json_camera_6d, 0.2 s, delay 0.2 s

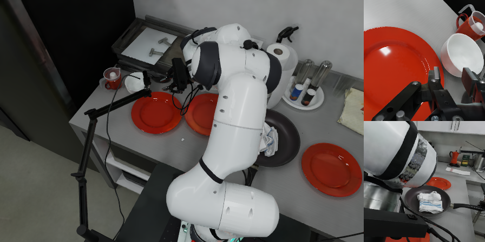R -83 -169 1291, -77 21 60, -18 -98 11, 36. Camera 1162, 0 -55 -84
{"arm": {"position": [-0.083, -0.169, 1.291], "rotation": [-0.612, 0.019, -0.791, -0.177, -0.978, 0.114], "gripper": 0.036}}

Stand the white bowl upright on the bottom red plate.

{"arm": {"position": [-0.144, -0.188, 1.344], "rotation": [-0.589, -0.212, -0.779, -0.097, -0.939, 0.330], "gripper": 0.036}}
